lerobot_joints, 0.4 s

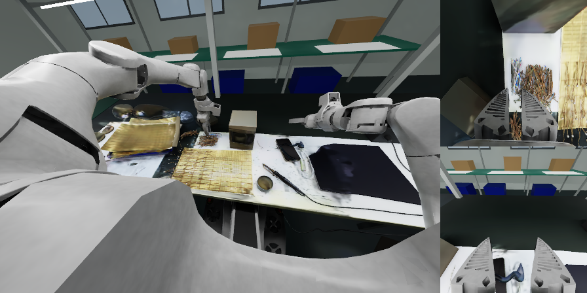R joints -64 -39 2 -126 89 -67 -56, 459 -275 132, 76 1 -65, 2 -100 0, 119. L joints -25 33 121 -65 -27 24 -64, 459 260 23, 0 2 -100, -100 3 0, 34. Base. Head 11 49. Camera -122 37 569, 64 17 -75, 16 -98 -9
{"right_j1.pos": -63.8, "right_j2.pos": -38.9, "right_j3.pos": 2.4, "right_j4.pos": -125.9, "right_j5.pos": 88.8, "right_j6.pos": -67.1, "right_j7.pos": -56.2, "right_grip.pos": 99, "left_j1.pos": -24.9, "left_j2.pos": 33.3, "left_j3.pos": 121.2, "left_j4.pos": -65.3, "left_j5.pos": -26.7, "left_j6.pos": 23.6, "left_j7.pos": -64.4, "left_grip.pos": 28, "forward.pos": 0.0, "left.pos": 0.0, "turn_left.pos": 0.0, "pan.pos": 10.9, "tilt.pos": 49.4}

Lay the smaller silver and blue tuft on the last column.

{"right_j1.pos": -63.8, "right_j2.pos": -38.9, "right_j3.pos": 2.4, "right_j4.pos": -125.9, "right_j5.pos": 88.8, "right_j6.pos": -67.1, "right_j7.pos": -56.2, "right_grip.pos": 100, "left_j1.pos": -26.9, "left_j2.pos": 33.7, "left_j3.pos": 125.1, "left_j4.pos": -68.5, "left_j5.pos": -30.3, "left_j6.pos": 23.9, "left_j7.pos": -61.2, "left_grip.pos": 1, "forward.pos": -0.1, "left.pos": 0.1, "turn_left.pos": 0.0, "pan.pos": 10.9, "tilt.pos": 49.3}
